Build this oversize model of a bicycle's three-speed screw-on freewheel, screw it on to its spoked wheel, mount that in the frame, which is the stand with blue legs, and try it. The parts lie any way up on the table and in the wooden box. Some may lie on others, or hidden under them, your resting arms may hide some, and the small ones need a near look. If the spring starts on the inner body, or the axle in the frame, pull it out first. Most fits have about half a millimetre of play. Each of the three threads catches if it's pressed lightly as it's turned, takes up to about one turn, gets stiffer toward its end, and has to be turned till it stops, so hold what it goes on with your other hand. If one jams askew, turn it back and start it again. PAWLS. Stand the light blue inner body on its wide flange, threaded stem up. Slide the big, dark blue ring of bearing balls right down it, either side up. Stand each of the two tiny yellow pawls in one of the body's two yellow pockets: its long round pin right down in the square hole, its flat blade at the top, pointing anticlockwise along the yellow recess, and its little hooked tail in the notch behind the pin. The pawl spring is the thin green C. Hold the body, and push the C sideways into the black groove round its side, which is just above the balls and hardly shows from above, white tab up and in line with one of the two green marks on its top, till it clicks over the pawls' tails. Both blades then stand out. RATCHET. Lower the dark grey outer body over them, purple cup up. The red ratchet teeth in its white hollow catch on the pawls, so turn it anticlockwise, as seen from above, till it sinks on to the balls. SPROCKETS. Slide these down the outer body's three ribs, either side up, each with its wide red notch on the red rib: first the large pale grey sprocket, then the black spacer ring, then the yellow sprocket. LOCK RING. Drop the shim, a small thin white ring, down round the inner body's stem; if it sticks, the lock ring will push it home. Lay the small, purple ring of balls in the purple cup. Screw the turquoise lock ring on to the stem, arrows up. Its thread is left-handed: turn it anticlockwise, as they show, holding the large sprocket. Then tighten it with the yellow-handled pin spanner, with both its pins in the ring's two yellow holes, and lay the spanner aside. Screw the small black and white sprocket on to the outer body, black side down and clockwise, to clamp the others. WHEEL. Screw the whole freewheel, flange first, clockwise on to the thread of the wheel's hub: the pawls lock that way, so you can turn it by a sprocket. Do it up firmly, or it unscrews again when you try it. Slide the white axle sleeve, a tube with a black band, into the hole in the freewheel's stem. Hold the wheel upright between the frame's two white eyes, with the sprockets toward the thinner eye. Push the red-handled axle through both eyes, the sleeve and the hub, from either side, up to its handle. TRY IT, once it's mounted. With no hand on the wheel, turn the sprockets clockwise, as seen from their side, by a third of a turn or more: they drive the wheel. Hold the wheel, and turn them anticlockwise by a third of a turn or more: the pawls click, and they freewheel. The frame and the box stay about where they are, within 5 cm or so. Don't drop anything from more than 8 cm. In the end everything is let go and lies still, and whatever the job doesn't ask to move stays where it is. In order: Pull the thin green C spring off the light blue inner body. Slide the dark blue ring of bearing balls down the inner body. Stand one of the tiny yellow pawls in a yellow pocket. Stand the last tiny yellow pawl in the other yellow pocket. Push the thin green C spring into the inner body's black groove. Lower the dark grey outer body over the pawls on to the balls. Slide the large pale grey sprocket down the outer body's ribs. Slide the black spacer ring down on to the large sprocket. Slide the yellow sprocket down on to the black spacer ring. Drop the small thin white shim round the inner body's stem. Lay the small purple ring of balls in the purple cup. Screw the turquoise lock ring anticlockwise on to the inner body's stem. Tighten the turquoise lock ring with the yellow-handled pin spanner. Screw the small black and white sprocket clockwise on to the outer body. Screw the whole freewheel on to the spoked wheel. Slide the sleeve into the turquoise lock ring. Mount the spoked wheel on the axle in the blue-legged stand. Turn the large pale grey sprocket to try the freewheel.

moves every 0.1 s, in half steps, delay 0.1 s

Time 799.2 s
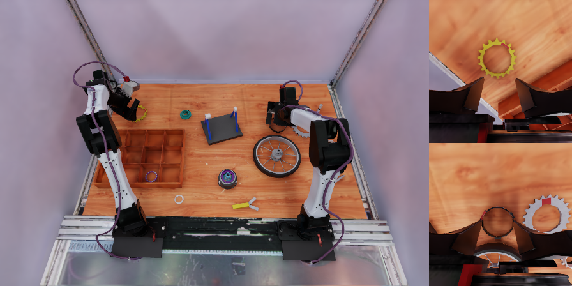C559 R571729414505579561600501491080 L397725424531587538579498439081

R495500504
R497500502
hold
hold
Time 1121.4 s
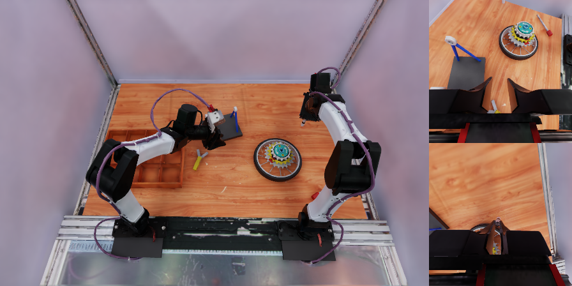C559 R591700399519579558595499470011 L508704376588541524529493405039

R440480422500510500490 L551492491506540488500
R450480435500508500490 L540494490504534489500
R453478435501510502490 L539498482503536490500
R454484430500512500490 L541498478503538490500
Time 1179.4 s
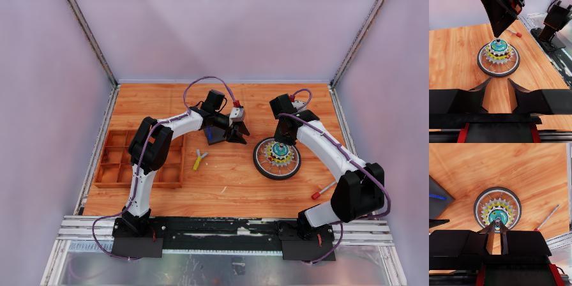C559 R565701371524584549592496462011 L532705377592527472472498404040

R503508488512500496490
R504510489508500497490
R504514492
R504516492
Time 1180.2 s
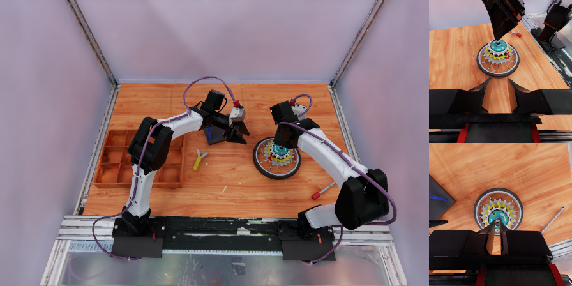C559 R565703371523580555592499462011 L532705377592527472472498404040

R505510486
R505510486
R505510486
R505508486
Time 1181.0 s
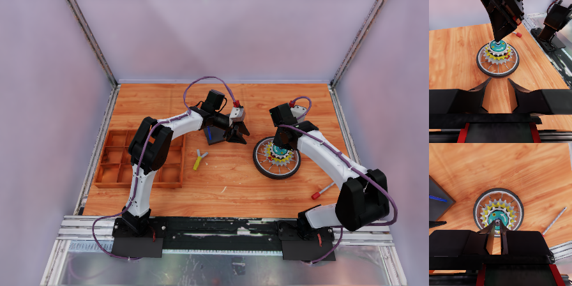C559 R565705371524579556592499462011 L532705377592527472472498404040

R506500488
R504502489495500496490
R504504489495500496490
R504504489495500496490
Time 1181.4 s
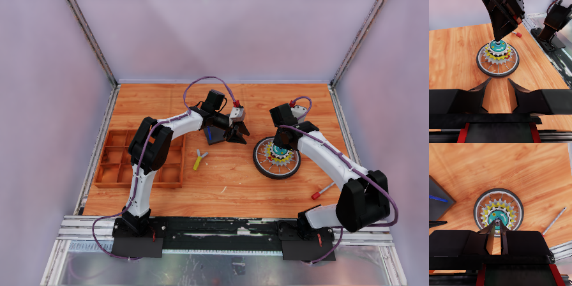C559 R565704371524579557592499462011 L532705377592527472472498404040

R504504489495500496490
R504504489493500498490
R504504489493500498490
R505504491493500498490
R504504492
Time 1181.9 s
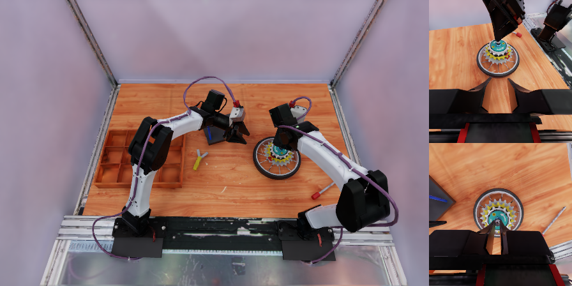C559 R565704371525579556592499461011 L532705377592527472472498404040

R504502495
hold
hold
hold
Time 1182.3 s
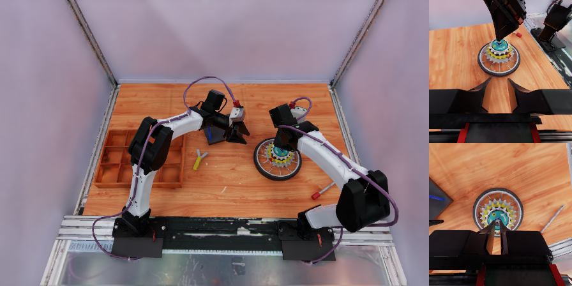C559 R565705369525580554592497461011 L532705377592527472472498404040

hold
R498500504
R499500506
R499500506
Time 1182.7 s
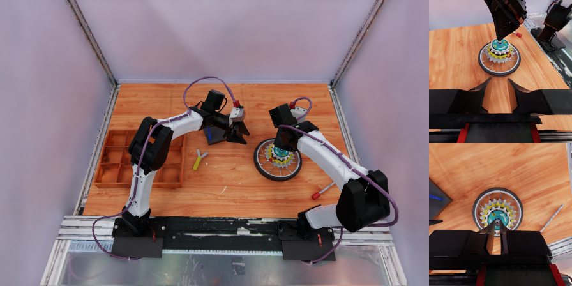C559 R565705369526580554592497461011 L532705377592527472472498404040

R499500506
R498500504
R496500505503498500515
R498500504503498500515
R498500504503498500513
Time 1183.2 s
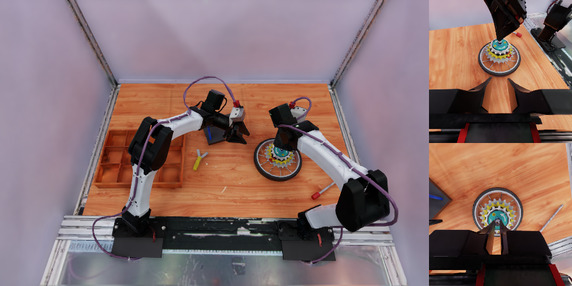C559 R565705369526581553592496462018 L532705377592527472472498404040

R496500508
R496498508505502504500
R496498508505502504500
R496500508505502504500
R503474500504506505500
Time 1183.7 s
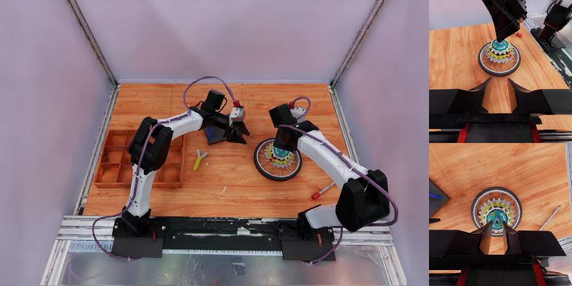C559 R566705369526581553593495463025 L532705377592527472472498404040

R512448493500508507500
R534460472493516510500
R551478455489522516500
R563508434483526518500
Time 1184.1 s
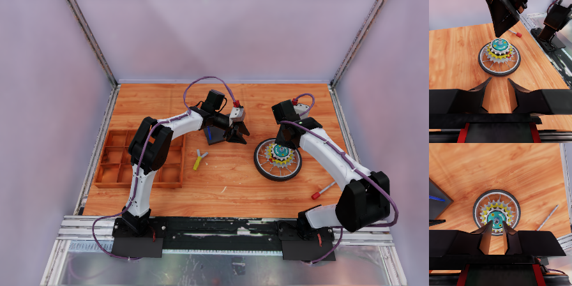C559 R568701369527581553591497459025 L532705377592527472472498404040

R563526424479526519500
R559538419476526521500
R556540422476524521500
R554538423477524523500
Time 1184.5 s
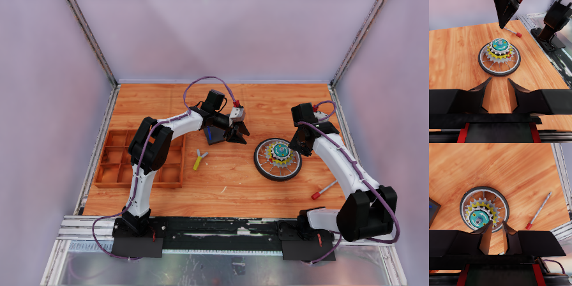C559 R580703361528586542584500445025 L532705377592527472472498404040

R553536424477522523500
R551534425479520521500
R548534425479520521500
R547534426479518521500
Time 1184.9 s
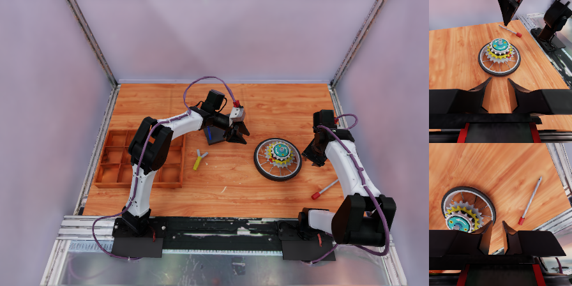C559 R591709352527592530573501431025 L532705377592527472472498404040

R545534427480518523500
R545534427480516523500
R539534432480514523500
R531532441481510522500
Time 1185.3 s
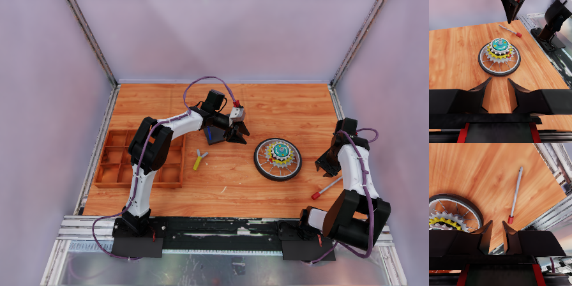C559 R602713342523595519561501421025 L532705377592527472472498404040

R519530450483506521500
R502522463486500518500
R493524475491496515500
R487526480493496513500
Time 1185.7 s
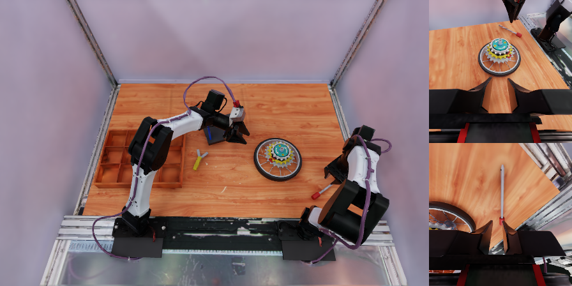C559 R608717336519598511555499416025 L532705377592527472472498404040

R487530483494498512500
R490528487497498510500
R495524494498498507500
R496522495499500506500
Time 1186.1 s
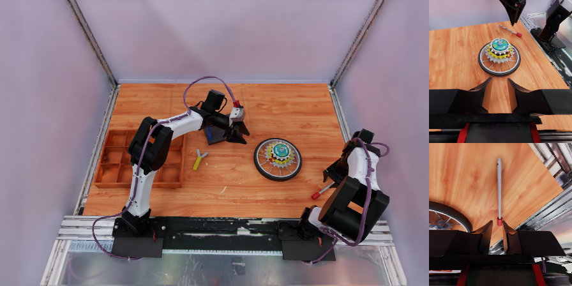C559 R608720334516598508555498417025 L532705377592527472472498404040

R496522495499500506500
R495524494498500507500
R494516495500500507500
R493512498500498507500
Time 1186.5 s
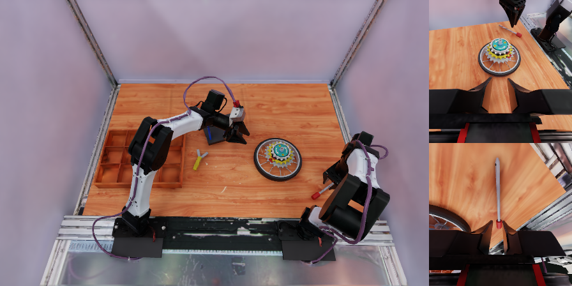C559 R608723334516598508555498416025 L532705377592527472472498404040

R492506496500498507500
R490504497499498506500
R489504496499498506500
R489504496499498506500
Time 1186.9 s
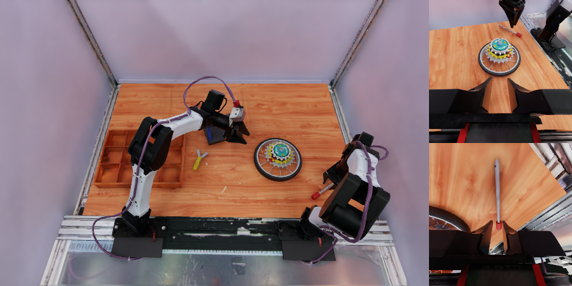C559 R609724334516598508555498416025 L532705377592527472472498404040

R489504496499500506500
R492502496
R495502496
R496500495
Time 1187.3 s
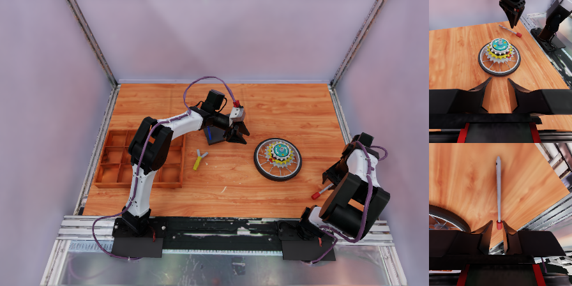C559 R608724334514599509555499417025 L532705377592527472472498404040

R496500495
R498500497
R498500497
R498500497
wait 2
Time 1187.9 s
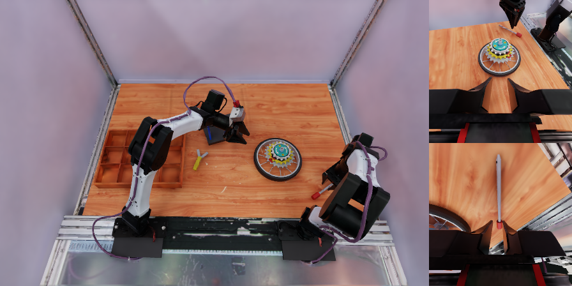C559 R607724334513599508555500417025 L532705377592527472472498404040

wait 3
R506502501
R510504500
R514508502
R518508504
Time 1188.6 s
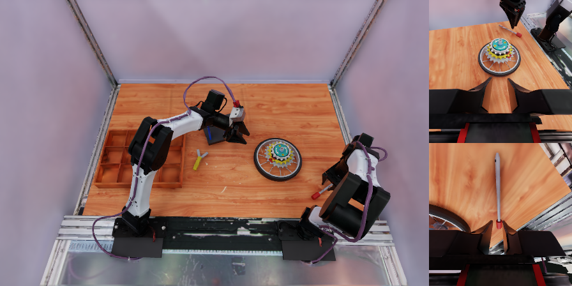C559 R607725333513599507555499416025 L532705377592527472472498404040

R515512506
R515514509
R511512511
R510514510
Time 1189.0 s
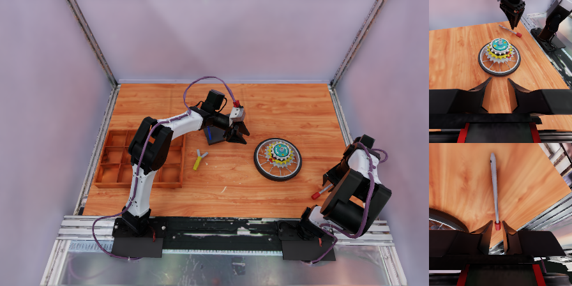C559 R608726332512599505554498416025 L532705377592527472472498404040

R511514511
R510512510
R511514511
R511516511
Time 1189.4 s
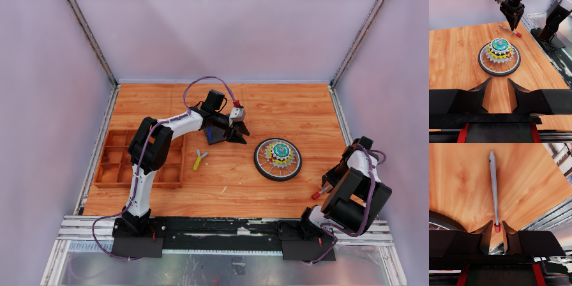C559 R608728332512599505554498416025 L532705377592527472472498404040

R511514511
R511514511
R511514511
R511512511
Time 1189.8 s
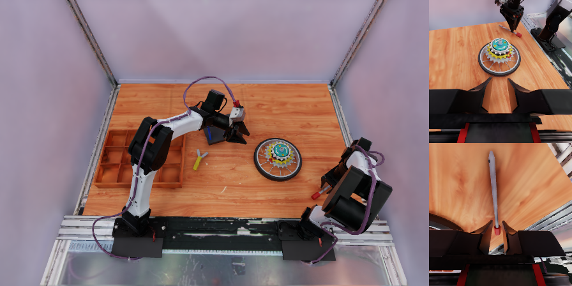C559 R608731332512599505554498416025 L532705377592527472472498404040

R510508510
R511502511
R511500511
R510500510
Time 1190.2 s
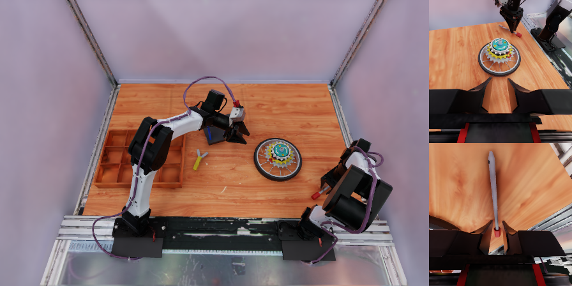C559 R608732332512599506554498416025 L532705377592527472472498404040

R509500508
R506500508
R505500506
R501500504
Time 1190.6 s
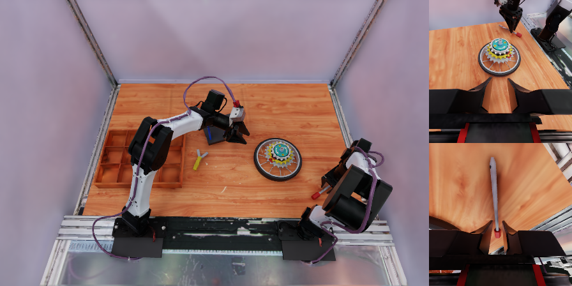C559 R609732333513599507555499416025 L532705377592527472472498404040

hold
hold
R499500498498500501475
R499500498498500501475
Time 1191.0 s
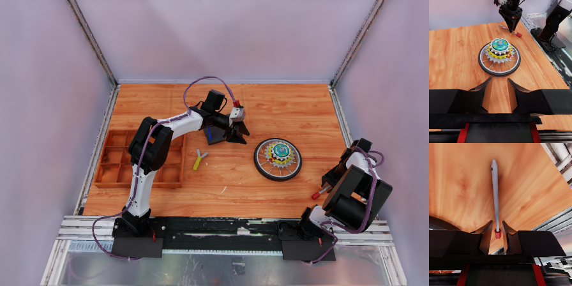C559 R610732334513599508555499416020 L532705377592527472472498404040

R499500498498500501484
R499500498498500501493
R500500500498500501493
R499500498498500501493
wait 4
R500470500 L478496484500488503500
R500440500 L456494469499478506500
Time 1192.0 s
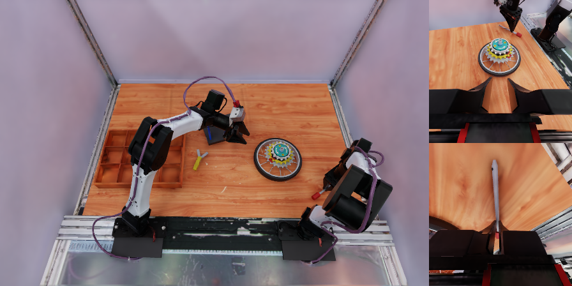C559 R610732333513599508555499416007 L532705377592527472472497404040

R500426500 L446490463499472508500
R487414503 L444468473506464505500
R469412499 L444460480511460504500
R464424495 L449476483506462505500
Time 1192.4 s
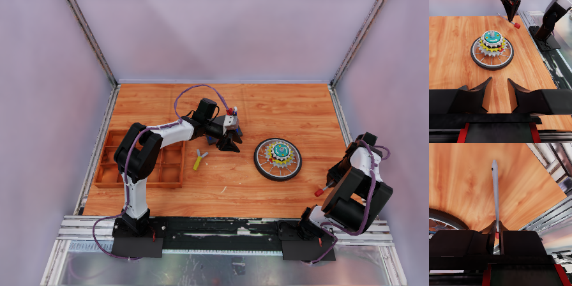C559 R610723334513599507555499417007 L523706368593531480482493402040

R442438499 L450482488505462506500
R423454498 L453486491505462506500
R409460499 L444492483502460509500
R408462502500508497493 L441488479502460509500
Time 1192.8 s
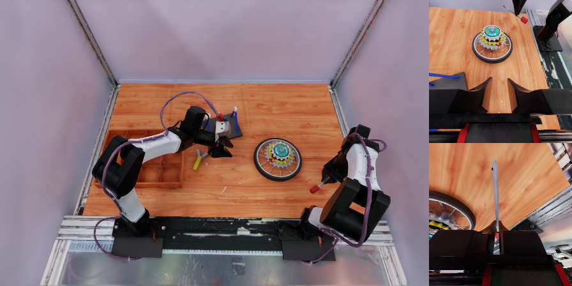C559 R601716335511599508558500419007 L514704361593536495497493400040

R414464500501512494493 L442484484503458508500
R417468503502514493493 L441488482503458508500
R418470505502516493493 L440496478500458507500
R419472507504518492493 L441498475499458508500
